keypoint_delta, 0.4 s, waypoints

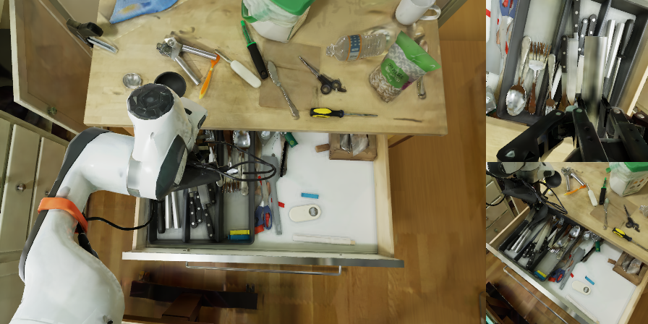R -144 808 154, 0 100 -9, -97 -2 -23, 21. Camera 1127, 0 98 19, 100 0 0

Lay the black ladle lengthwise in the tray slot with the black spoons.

R436495391485496477525498491
